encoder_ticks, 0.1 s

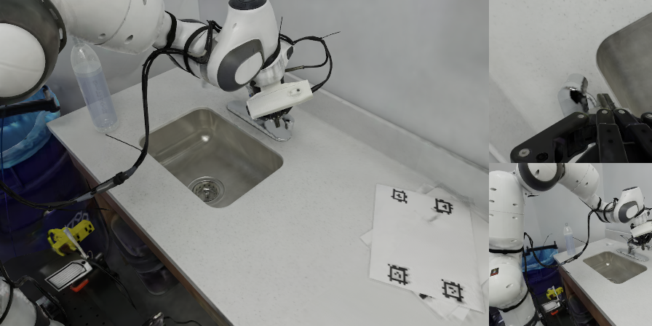R joints -5 17 2 -111 -1 146 -56, 688 -38 126, 30 -2 -95, -78 57 -26, 0. Camera 97 -469 690, 53 48 -70, 68 -74 0
1995,2239,2068,783,2032,3713,1406,0

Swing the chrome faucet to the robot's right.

1984,2259,2072,811,2042,3726,1372,0
